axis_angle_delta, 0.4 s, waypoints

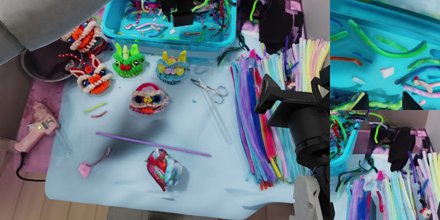R 448 -253 153, 93 -1 -36, -2 -100 -1, 89. L 661 -11 83, 1 1 -100, -24 97 1, 30. Camera 253 -38 510, 31 6 -95, 9 -100 -4

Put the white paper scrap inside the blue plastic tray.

right position: 0.1 0.0 0.2
left position: -3.1 -3.3 5.2; rotation: -0.16 -0.98 -0.12 2.4; gripper: 3.0
